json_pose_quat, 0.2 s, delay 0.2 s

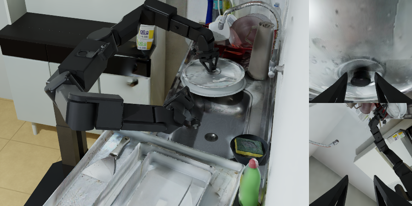R 570 -160 299, -2 100 9, -67 6 -74, 43. L 594 427 64, 28 -10 -95, 34 94 0, 45. Base. Camera 828 -1437 1181, -22 78 -58, 96 28 0
{"right": {"position": [0.570, -0.160, 0.299], "rotation": [0.688, -0.631, 0.235, 0.269], "gripper": 0.043}, "left": {"position": [0.594, 0.427, 0.064], "rotation": [0.150, 0.171, 0.973, -0.025], "gripper": 0.045}, "base": [0.000, 0.000, 0.000]}

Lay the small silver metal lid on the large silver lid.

{"right": {"rotation": [0.688, -0.631, 0.236, 0.269], "gripper": 0.044}, "left": {"position": [0.587, 0.437, 0.097], "rotation": [0.139, 0.166, 0.976, -0.013], "gripper": 0.046}}
